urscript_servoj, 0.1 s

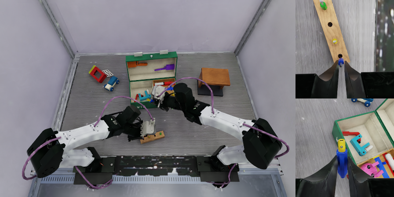R joints 43 78 45 10 -22 -25, 271 6 178, 38 85 -36, 92 -31 25, 16. L joints -52 68 34 -23 23 33, 126 68 68, -1 -63 -78, -100 1 0, 9. Camera -159 17 955, 50 2 -87, 0 -100 -2
servoj([0.7439, 1.3680, 0.7833, 0.1793, -0.3783, -0.4296]) # right
rq_move(207) # right
servoj([-0.8990, 1.1897, 0.6002, -0.4017, 0.4033, 0.5678]) # left
rq_move(230) # left

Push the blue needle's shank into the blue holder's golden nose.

rq_move(255) # right
servoj([-0.9001, 1.1736, 0.6285, -0.4235, 0.4026, 0.5667]) # left
rq_move(255) # left
